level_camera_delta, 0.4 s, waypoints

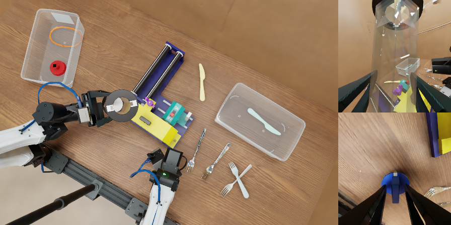R -13 927 -95, -1 100 -1, 85 1 53, 39. L -158 666 130, 97 -18 13, 18 27 -95, 65. Camera 959, 0 99 16, 100 0 0

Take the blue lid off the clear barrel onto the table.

R517411513500507499501 L500500500500500500460
